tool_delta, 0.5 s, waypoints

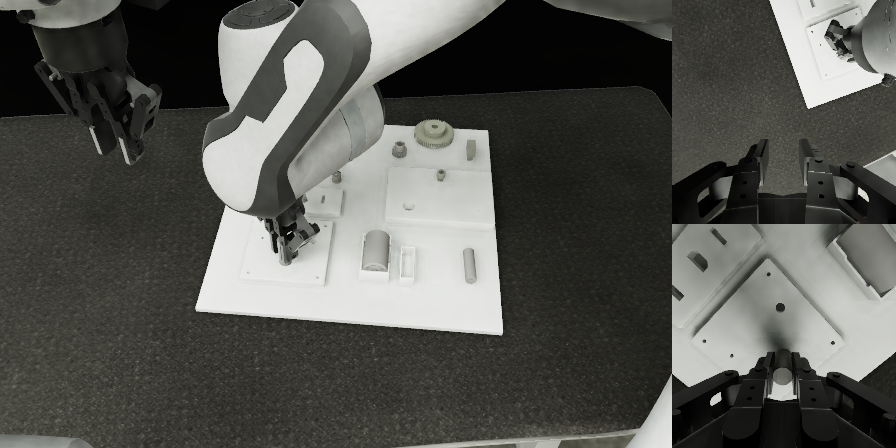R -76 658 567, 0 100 -1, 63 -1 -78, 15. L -229 449 528, 0 100 0, 90 0 -44, 27. Camera 706, -1 74 67, 100 1 0

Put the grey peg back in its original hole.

R506502455500500500485 L500500500500500500500
